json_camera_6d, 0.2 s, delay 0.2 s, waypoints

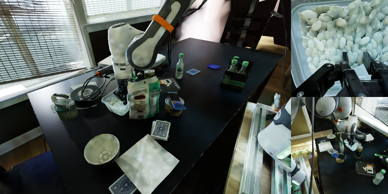R -89 21 707, 2 81 59, 61 -48 63, 31. Camera 467, -3 -81 -58
{"arm": {"position": [-0.089, 0.021, 0.707], "rotation": [-0.793, -0.343, 0.504, 0.609, -0.479, 0.632], "gripper": 0.031}}

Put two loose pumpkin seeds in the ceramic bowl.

{"arm": {"position": [-0.084, 0.024, 0.706], "rotation": [-0.792, -0.333, 0.512, 0.609, -0.482, 0.629], "gripper": 0.000}}
